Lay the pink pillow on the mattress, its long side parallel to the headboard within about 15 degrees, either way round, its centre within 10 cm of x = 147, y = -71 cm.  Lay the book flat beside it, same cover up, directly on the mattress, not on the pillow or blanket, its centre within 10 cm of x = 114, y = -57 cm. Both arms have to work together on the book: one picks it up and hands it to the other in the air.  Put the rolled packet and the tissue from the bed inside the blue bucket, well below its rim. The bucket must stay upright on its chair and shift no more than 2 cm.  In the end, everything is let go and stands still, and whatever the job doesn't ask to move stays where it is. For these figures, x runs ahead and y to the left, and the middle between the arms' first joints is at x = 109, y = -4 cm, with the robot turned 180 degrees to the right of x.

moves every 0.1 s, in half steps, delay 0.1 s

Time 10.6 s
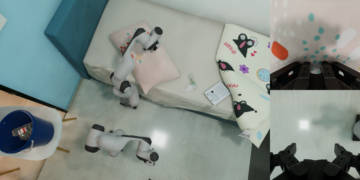C574 R528914214498600500405498530085e417829250 L520835453477596516448501414012e468825364

L528436593496510502490
L533446599498512501490
L535448603500514500490
L534450605503516501490
L529450579503514503490
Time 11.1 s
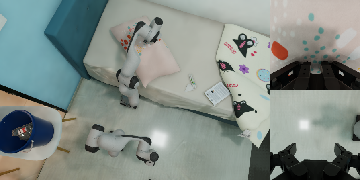C574 R528914214498600500405498530085e417829250 L522833470478597513445499417012e484822370

L521452578504516505490
L515452583504518505490
L511454585505518502490
L488454586507522506490
L471456583508528508490
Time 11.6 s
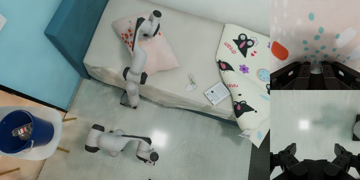C574 R528914214498600500405498530085e417829250 L520832485481597514439499421012e498824377

L476458563508526508490
L461458546508528508490
L449458533507530506490
L441460526509532505490
L430462524508534503490
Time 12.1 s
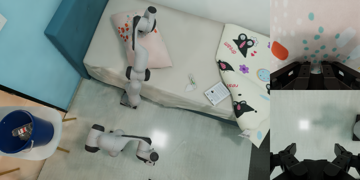C574 R528914214498600500405498530085e417829250 L510831492481597516431498428012e501825381

L423464519507534501490
L415466516507536501490
L439468511507528501490
L439468511508530503490
L438468512506530504490
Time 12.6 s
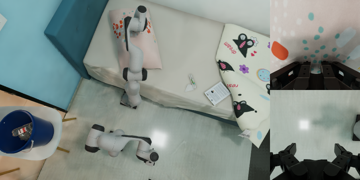C574 R528914214498600500405498530085e417829250 L493831495485597519421500439012e495824379

L426468515507534506490
L443466514509528505490
L439468511508528503490
L437466510508528503490
L426466511508530503490
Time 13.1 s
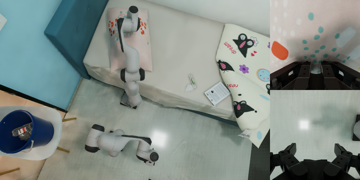C574 R528914214498600500405498530085e417829250 L480831496486597520414499449012e491823378

L448466510507526501490
L446468506509526500490
L443468505509528500490
L432468504509530500490
L448466506507524501490
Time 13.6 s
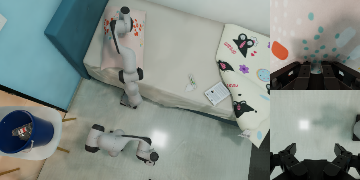C574 R528914214498600500405498530085e417829250 L464831495490597522408499460012e487823377

L443466504507524501490
L440464503508524503490
L429464503509526505490
L448464506508522508490
L446464506508522508490
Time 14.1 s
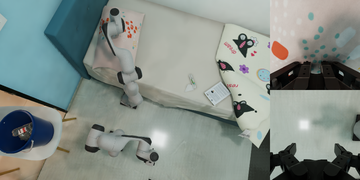C574 R528914214498600500405498530085e417829250 L451832493495597523405502468012e485823377

L452464510509522509490
L453464512509522509490
L459462512507518512490
L475472513506514513490
L489478514506512513490
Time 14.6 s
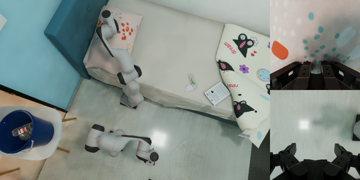C574 R528914214498600500405498530085e417829250 L440834491498597524403504476012e484824378

L500484515506510513490
L503484516505508511490
L502486514507508510490
L501490513507508510490
L501496513507506510490
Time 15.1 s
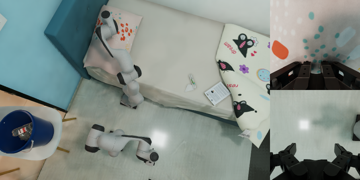C574 R528914214498600500405498530085e417829250 L440834492497597525403503477012e483824377

L499500512506506508490
L499506512503506507490e487498486
L499506512503506507490
L499504512501506508490
L499504512501504508490
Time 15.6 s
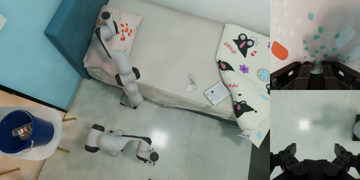C574 R528914214498600500405498530085e417829250 L440835492497596527402503478012e480823374

L499504512499504507490
L499504512499504507490
L499504512499504507490
L500504511499504507490
L500504511499504507490
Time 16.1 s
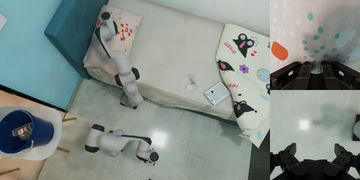C574 R528914214498600500405498530085e417829250 L439835492497596527402503478012e480823373

L500504511499504507490
L500504511499504507539
L500504511499504507539
L500504511499504507538
L500502509499504507529
L499496507499504507520
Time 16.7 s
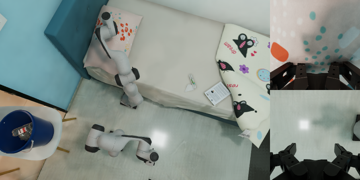C574 R528914214498600500405498530085e417829250 L439836492497596527402503478044e480823373

L501492506501504508511
L501490506501504506500
L500488504502504505500e504500505
L501490502
L500490500
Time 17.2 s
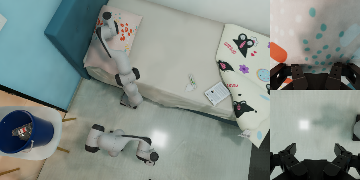C574 R528914214498600500405498530085e417829250 L440836494494596527402500480051e480823374

L499492498
L499494498
L499494498
L499494498
L499496498
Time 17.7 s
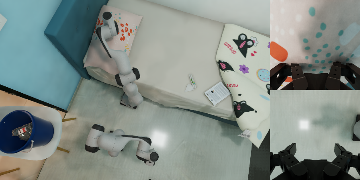C574 R528914214498600500405498530085e417829250 L439836493494596527402499480051e480823373

hold
hold
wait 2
L505492498e503500503
L512474493500502500500e497500499
L521450484502504504500e489500494
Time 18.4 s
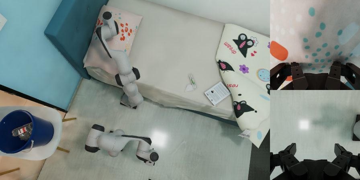C574 R528914214498600500405498530085e417829250 L440833494493596528402499481051e480823373

L529428472502506504500e475502489
L533416461503506503500e461504487
L527414457e446508491
L514428459503500492500e435514501
L502448466500496489500e428520515
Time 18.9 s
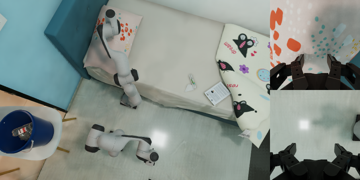C574 R528914214498600500405498530085e417829250 L443819489488594532402493484051e476824373

L493476479498494486500e428526530
L490498493493494484500e434530543
L492516508493494484500e442530552
L498524514491494484500e455530553
L504524514492496486500e469524544
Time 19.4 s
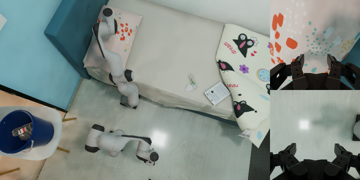C574 R528914214498600500405498530085e417829250 L439815487490595530402495481051e466827377

L509518509494496487500e481516532
L511512504496496491500
L511508500497496493500
L511506500495498493500
L511506500495498493500
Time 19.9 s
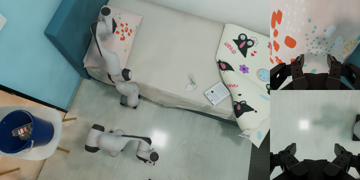C574 R528914214498600500405498530085e417829250 L439817488492595529402498481051e464829380

L511506500496498495500
L510506502
L505506502
hold
hold
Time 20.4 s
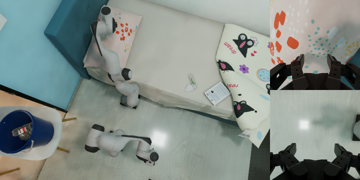C574 R528914214498600500405498530085e417829250 L440818488494596527402499480051e464829382

hold
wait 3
R506496499497498499500e504498498
R529484500495488498500e516492491
R563466503487474495500e533484481
R607444509477458493500e559472470
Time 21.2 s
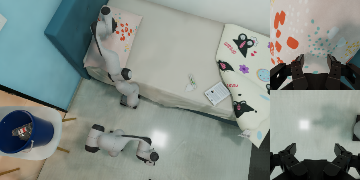C574 R530913215500600499403500526085e419828248 L440818488494596527402500480051e463830382

R653426524469444490500e587462459
R696412547464430488500e616458455
R730404580459416486500e643456457
R757398620457406482500e666460466
R693432596469432490500e634472478
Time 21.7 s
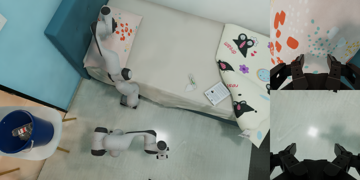C574 R562895225517596479403513480085e432824243 L440818488494596527402500480051e463830382

R700432630468428488500e646482490
R713426670464416483500e656492501
R668440638474434485500e624496504
R675434694472426482500e637506518
R677430741470416476500e648516533
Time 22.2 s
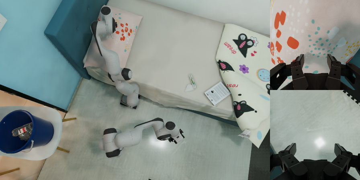C574 R594883254538589475424515437085e454821242 L440818488494596527402499480051e463830382

R640446692477434482500e618516529
R632448739476430480500e629528544
R622448770473422475500e633540557
R597458709480440478500e604534548
R580462740481438478500e606544562
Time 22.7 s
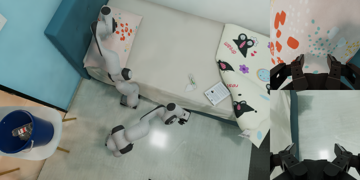C574 R615872304562577487468510406085e474826250 L440818488494596527402499480051e463830382

R567460755482434475500e603554570
R551458777483430471500e602562582
R538472704488450479500e577552564
R526478687489456481500e570554563
R522478663491460480500e559552559
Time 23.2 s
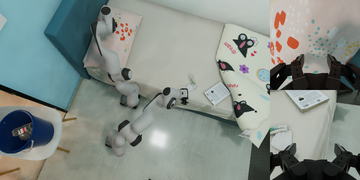C574 R618867346573568506505504400085e486833261 L440818488494596527402499480051e463830382

R517476648493464479500e552550553
R513484614495474485500e541542543
R516490570498484490500e530530528
R519492533497492493500
R519490513498496495500
